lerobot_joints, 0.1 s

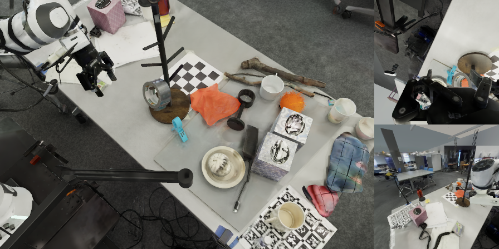R joints 23 8 -12 -131 -35 121 101, 484 -9 220, -8 -53 -84, 91 31 -28, 87. Camera 227 -564 1018, 35 29 -89, 62 -78 -1
{"j1.pos": 23.3, "j2.pos": 7.7, "j3.pos": -11.6, "j4.pos": -130.6, "j5.pos": -34.6, "j6.pos": 121.1, "j7.pos": 101.3, "grip.pos": 100}

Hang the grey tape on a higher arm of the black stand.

{"j1.pos": 28.1, "j2.pos": 31.8, "j3.pos": -12.2, "j4.pos": -105.8, "j5.pos": -42.8, "j6.pos": 103.6, "j7.pos": 111.1, "grip.pos": 100}
